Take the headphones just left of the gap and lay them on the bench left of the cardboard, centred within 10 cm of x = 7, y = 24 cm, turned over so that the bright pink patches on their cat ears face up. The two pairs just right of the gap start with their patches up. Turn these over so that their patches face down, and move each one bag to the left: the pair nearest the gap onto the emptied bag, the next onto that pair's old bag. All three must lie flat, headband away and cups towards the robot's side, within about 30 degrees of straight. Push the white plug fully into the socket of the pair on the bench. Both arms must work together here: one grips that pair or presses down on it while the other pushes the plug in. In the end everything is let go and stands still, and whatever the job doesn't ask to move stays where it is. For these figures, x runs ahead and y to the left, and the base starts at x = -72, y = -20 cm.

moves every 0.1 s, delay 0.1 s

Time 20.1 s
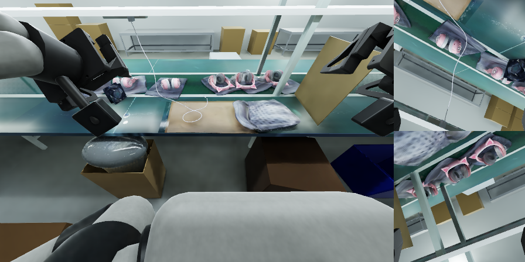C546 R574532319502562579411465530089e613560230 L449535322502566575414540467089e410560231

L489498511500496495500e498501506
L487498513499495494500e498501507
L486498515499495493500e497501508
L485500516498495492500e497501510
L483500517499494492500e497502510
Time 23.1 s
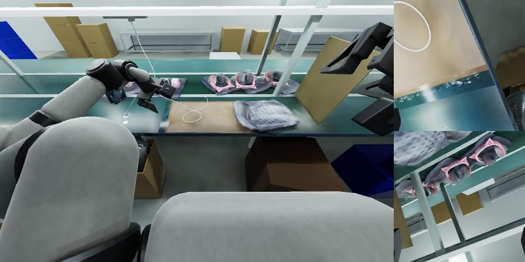C546 R574532319502562579411465530089e613560230 L461583370524594525458534416089e410554276

L523512495495501505500e506485512
L520512493495502506500e506484512
L518513491496502507500e507485511
L515512491497501508500e506485509
L514512490497502508500e506485509
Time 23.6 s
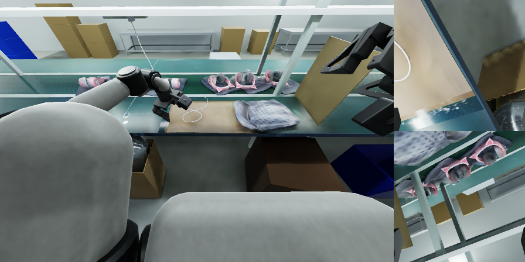C546 R574532319502562579411465530089e613560230 L473593365515598515451520415089e413548281

L512510489498502507500e506485508
L507510490498501508500e505485506
L505510489498501508500e506486505
L503509489499501507500e505487505
L500507490499500507500e504488503
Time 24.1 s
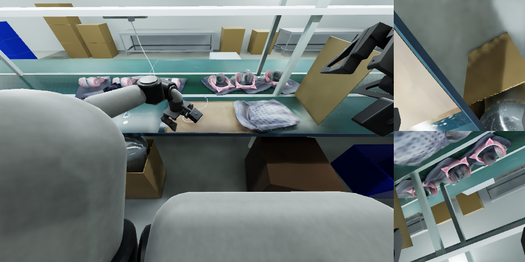C546 R574532319502562579411465530089e613560230 L478601357502600509445509417089e416542284

L500507491499500507500e505489503
L500506492499501506500e504490503
L497505493500501506500e503491502
L495503495500500505500e503492501
L497502496500499504500e502493501
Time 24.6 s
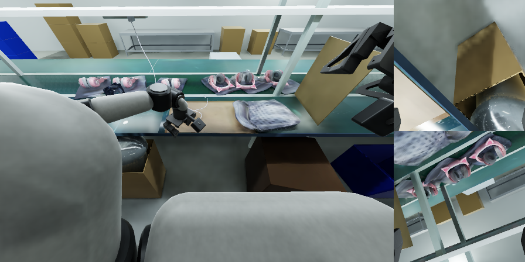C546 R574532319502562579411465530089e613560230 L479606352492599507442501419089e418538286

L498500498500499503500e502494501
L497500500e501496501
L496499501e500497500
L496499501
L497499501
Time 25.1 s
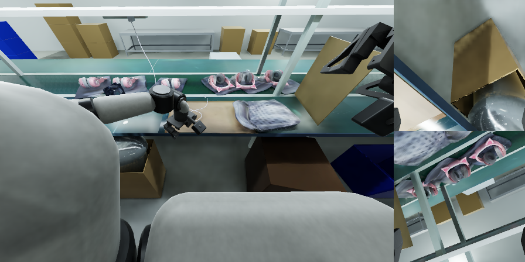C546 R574532319502562579411465530089e613560230 L479607351490599507441500419089e418537286

L497499501
L497499501
L497499501
L498499500
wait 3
R500500500e500500500
R501500502500499501500e500500501
R501500504499499502500e501499502
R502500506499498503500e502499504
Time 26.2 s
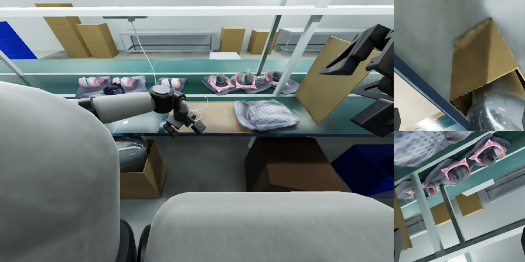C546 R574533319501562578411464529089e613560230 L478607351489599507442499419089e418536286

R502501508499497504500e502499505
R504500511498497506500e503499507
R505500512498497507500e503499508
R504501513498496507500e503499509
R503502514498495508500e503499510
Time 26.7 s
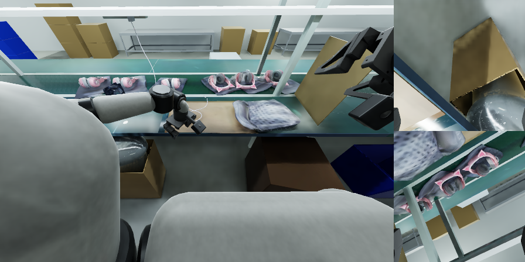C546 R575536325490565575413457526089e614560233 L478607351489599507442499418089e418536286

R504502516498495509500e504499511
R504503517497495510500e504499511
R504504517497494510500e504499512
R504505518497494510500e504499513
R502506518497494511500e504499513
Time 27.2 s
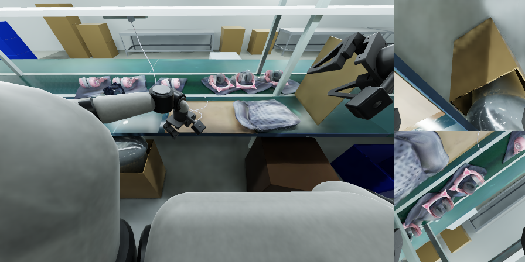C546 R576540332472567569419445521089e616561238 L478607351489599507442499418089e418536286

R502507518496494512500e503499513
R501509518496494512500e503499514
R500510518496494512500e503498514
R498511517495493513500e503498515
R498512517495493513500e503497515
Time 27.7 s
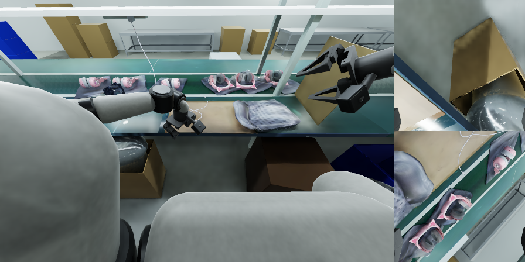C546 R576547341450564558431430518089e618561244 L478607351489599507442499418089e418536286

R496513516495494513500e502497514
R495513514494494513500e502497514
R493516512493494513500e502497514
R493516510494494513500e501497513
R491517508494494513500e501496513
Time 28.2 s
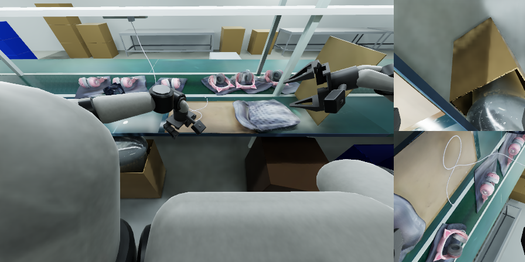C546 R572558348429556543447418520089e619560252 L478607351489599507442499418089e418536286

R490518506493494513500e500496513
R489518504492494513500e500495513
R489517502492495512500e500495512
R488517499492495511500e499495511
R487518496492495511500e499494510
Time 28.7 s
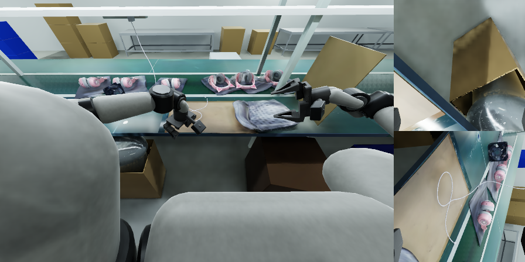C546 R566570349414543527465411529089e619559258 L478607351489599507442499418089e418536286

R487518494491496511500e499494509
R488517492491496510500e499493509
R488517490491496509500e498493509
R489516488491496508500e498493508
R489515486491496508500e498493507
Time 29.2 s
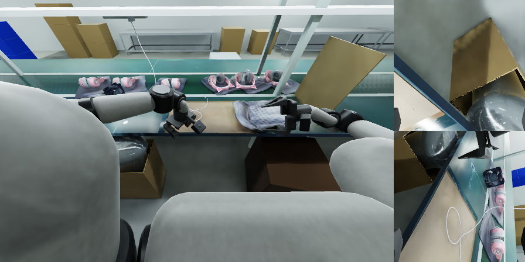C546 R558581343405528513479412543089e618557262 L478607351489599507442499418089e418536286

R490514485491497508500e498493507
R491512484491497507500e498493506
R492511484491497506500e498493505
R493510484492498506500e498493505
R494509484492498505500e498493504
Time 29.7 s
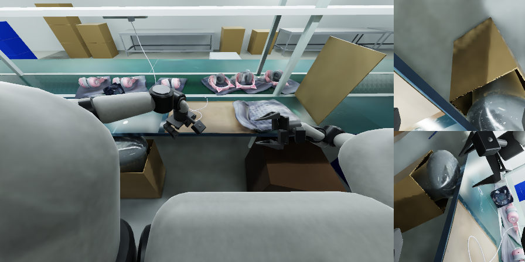C546 R552589334401516503488418557089e617554264 L478607351489599507442499418089e418536286

R496509483492498504500e498493503
R496507485493498504500e498494503
R497505486494499504500e498494502
R498505487495499503500e499495501
R499504488495499502500e499495501
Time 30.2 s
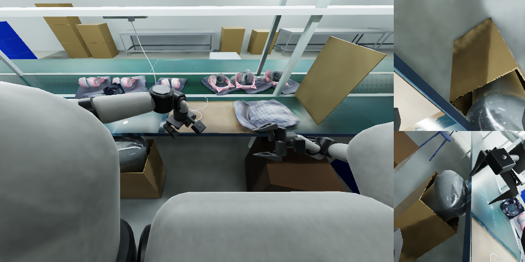C546 R549594324400507497493426567089e616552265 L478607351489599507442499418089e418536286

R500504490495499501500e499495501
R500502493496500501500e499495501
R501501496e500496501
R501500498e500497500
R502500499e500498500
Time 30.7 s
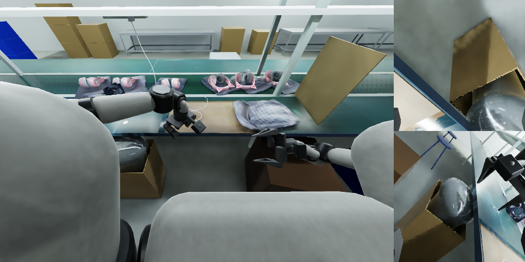C546 R548596320400504496494430571089e616550266 L478607351489599507442499418089e418536286

R502500499
hold
R502500500
R502500500
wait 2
B505501500
B510501499
B514502499
B518503500
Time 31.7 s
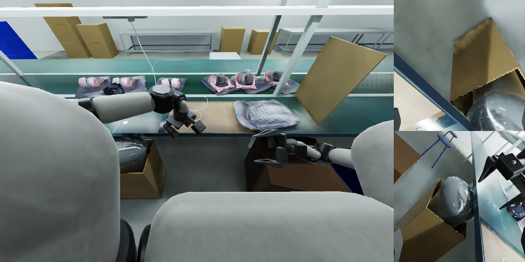C546 R549596320400505496494430571089e616550266 L478607352489599507442499418089e418536286

B519503500
B519504500
B519504500
B519504499
B519504499
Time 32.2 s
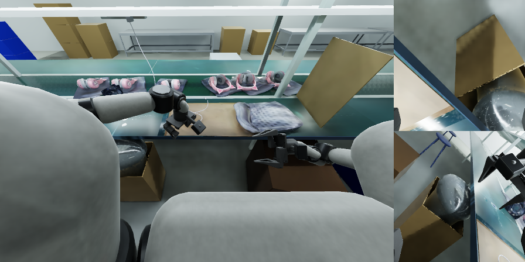C546 R552596317400505495493430571089e620550263 L481606347489599507443499418089e422536281

B519504500
B519504500
B519504500
B519504500
B519504499
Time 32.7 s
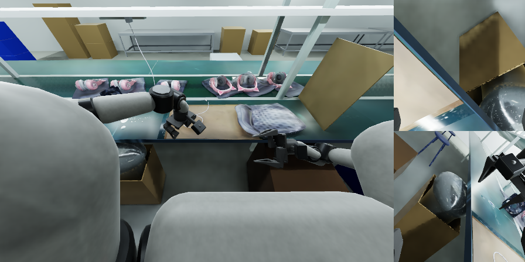C546 R552595318400505495493430571089e620549264 L481605348489599507443499418089e422535282

B519504499
B519504500
B519504500
B519504499
B519503499
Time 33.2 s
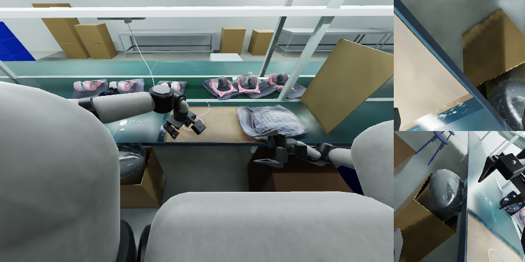C547 R550593319400505495493430571089e619547265 L480604349489599507443499418089e421533283

B519503500
B519504500
B519504500
B519504499
B519504499
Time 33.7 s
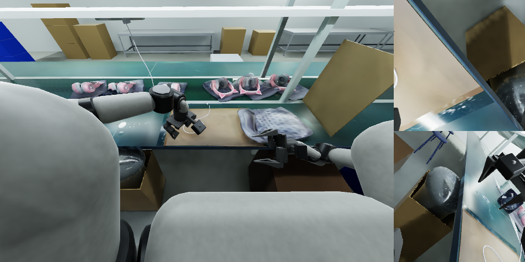C546 R552596322400505495493430571089e620549268 L481606352489599507443499418089e422536286

B519504500
B519504500
B519504500
B519504499
B519504499
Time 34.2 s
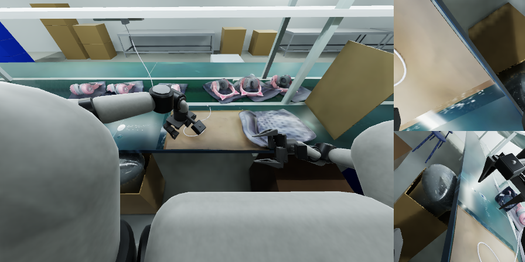C546 R555591318400505496494430571089e622545264 L484602349489599507443499418089e424531283

B519504499
B519504500
B519504500
B519504500
B519504500
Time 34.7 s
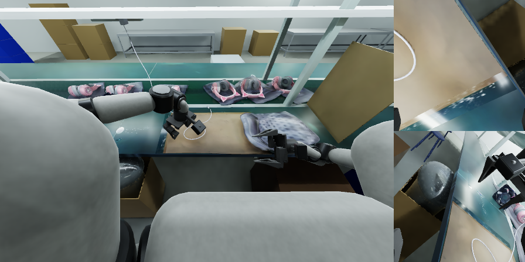C546 R552595319400505495493430571089e620548265 L482605350489599507443499418089e422535284

B519504500
B519504499
B519504500
B519503500
B519503499
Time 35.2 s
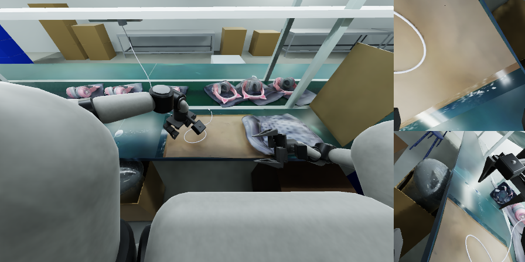C546 R550594316400505495493430571089e618547262 L480604346489599507443499418089e420534280

B519503499
B519504500
B519504500
B519504499
B519504500
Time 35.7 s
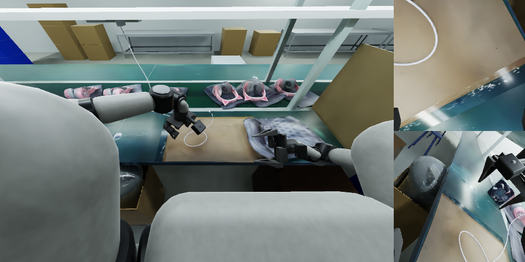C547 R548592315400505495493430571089e617546262 L477603345489599507444499417089e418533279

B519504500
B519504499
B519504499
B519504500
B519504500
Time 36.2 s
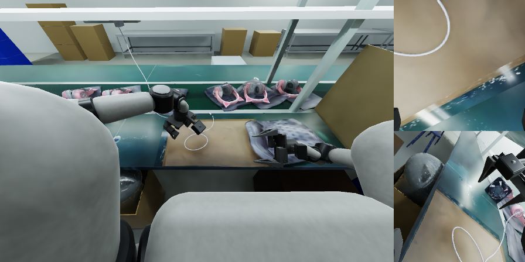C547 R552590316400505495493430571089e621544263 L482601347489599507443499418089e422531281

B519504500
B519504499
B519504499
B519504500
B519504500
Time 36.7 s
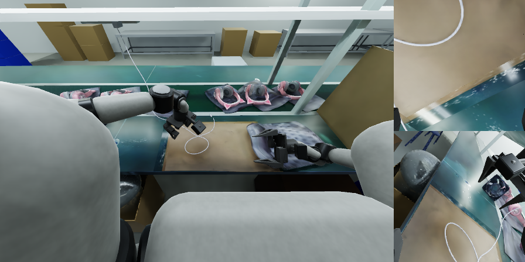C547 R553595316400505496494430571089e621549262 L483605347489599507443499418089e423535281

B519504499
B519504500
B519504500
B519504499
B519504499
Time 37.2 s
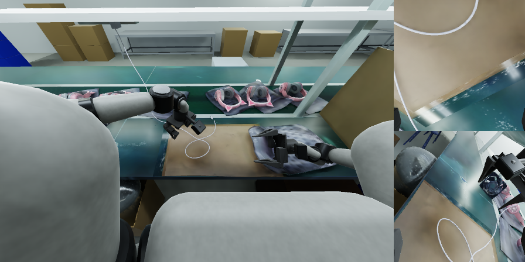C546 R554597318400505495493430571089e622551264 L483608348489599507443499418089e424538282

B519504500
B519504500
B519504500
B519504500
B519504500
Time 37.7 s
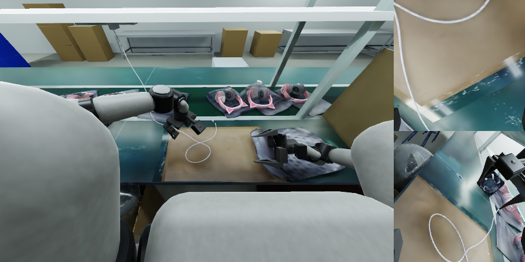C547 R551592318400505495493430571089e620546264 L480603348489599507444499417089e422532281

B519503499
B519503499
B519504500
B519504500
B519504500
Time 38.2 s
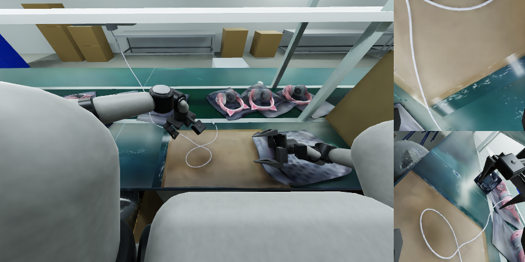C546 R552596319400505495493430571089e620550266 L481607349489599507444499417089e422537283

B519504499
B519504499
B519504500
B519504500
B519504500
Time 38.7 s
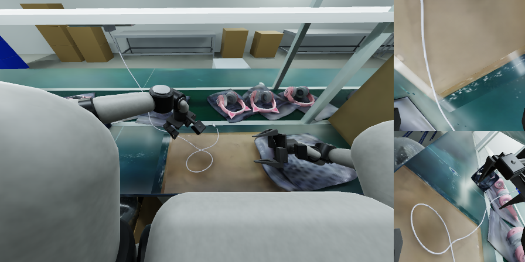C546 R551594314400505495493430571089e619548261 L480604345489599507443499418089e421534279

B519504500
B519504499
B519504499
B519504500
B519504500
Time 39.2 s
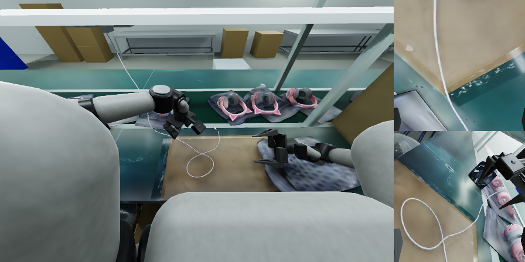C546 R552593323400505495493430571089e620547269 L481603353489599507443499418089e422533287

B519504500
B519504499
B519504499
B519504500
B519504500
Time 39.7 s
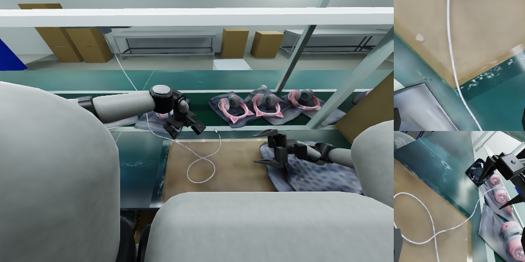C546 R554592315400505495493430571089e623546262 L483602345489599507443499418089e425532279

B519503500
B519503499
B519504499
B519504500
B519504500
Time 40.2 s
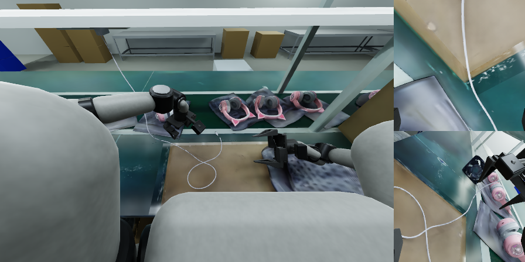C546 R551596318400505495493430571089e619549264 L480606348489599507443499418089e421536282

B519504500
B519504500
B519504499
B519504499
B519504499
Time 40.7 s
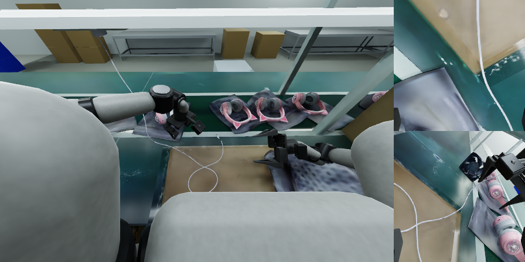C547 R553595315400505496494430571089e621549261 L482605346489599507443499418089e423535281

B519504500
B519504500
B519504500
B519504500
B519504499
